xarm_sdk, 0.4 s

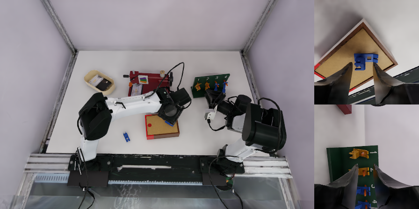R 332 -259 117, 60 79 -14, 24 -1 97, 24. L 203 -62 87, 28 -18 -94, -56 -83 0, 35. Camera -147 -22 874, 48 2 -88, 2 -100 -1
right.set_servo_cartesian([331.9, -258.9, 117.0, 98.4, -11.1, 140.9])
right.set_gripper_position(247)
left.set_servo_cartesian([202.7, -62.4, 86.9, -179.9, -19.4, -33.9])
left.set_gripper_position(366)

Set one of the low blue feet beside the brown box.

right.set_gripper_position(240)
left.set_servo_cartesian([204.7, -60.4, 78.7, -179.9, -19.5, -33.2])
left.set_gripper_position(370)
